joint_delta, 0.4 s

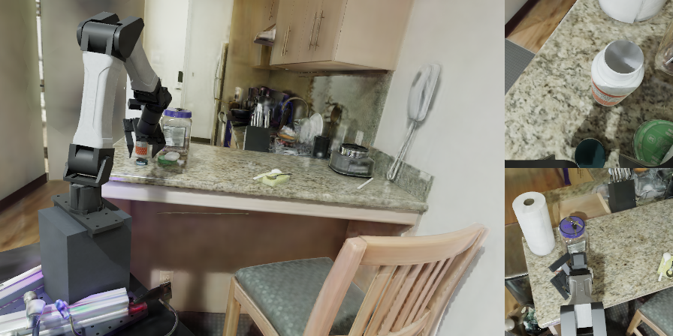R joints 31 101 60 -20 -25 -35, 300 237 35, 16 59 -79, 95 -30 -3, 74. Camera -302 -637 351, 79 54 -29, 60 -79 15

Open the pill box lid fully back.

R394651851127422150500
